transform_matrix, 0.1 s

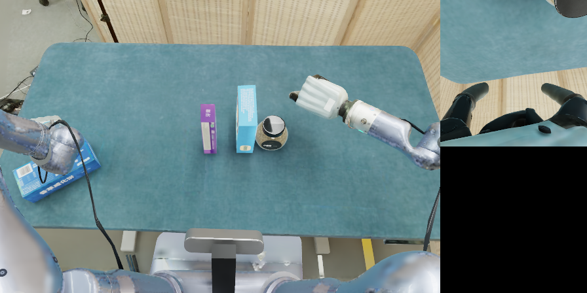R 499 -223 193, 61 -20 -77, 31 95 0, 65, tips 3 90 122, -9 145 136, -17 81 89, -32 82 77, -48 76 69. L 374 475 88, -14 -10 -99, 79 58 -17, 95, tips 15 73 135, 26 158 140, 39 79 103, 47 79 80, 66 76 77. Camera 7 -4 849, 46 3 -89, 4 -100 -1
right matrix: -0.732 0.308 0.607 0.499 0.237 0.951 -0.197 -0.223 -0.638 -0.001 -0.770 0.193; gripper: 0.065; thumb: 0.003 0.090 0.122; index: -0.009 0.145 0.136; middle: -0.017 0.081 0.089; ring: -0.032 0.082 0.077; little: -0.048 0.076 0.069
left matrix: -0.592 0.793 -0.142 0.374 0.806 0.584 -0.098 0.475 0.005 -0.172 -0.985 0.088; gripper: 0.095; thumb: 0.015 0.073 0.135; index: 0.026 0.158 0.140; middle: 0.039 0.079 0.103; ring: 0.047 0.079 0.080; little: 0.066 0.076 0.077

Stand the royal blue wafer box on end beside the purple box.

right matrix: -0.732 0.309 0.607 0.499 0.237 0.951 -0.198 -0.223 -0.639 -0.001 -0.770 0.194; gripper: 0.074; thumb: 0.003 0.091 0.121
left matrix: -0.585 0.799 -0.141 0.370 0.811 0.577 -0.097 0.479 0.004 -0.171 -0.985 0.088; gripper: 0.103; thumb: 0.015 0.073 0.134
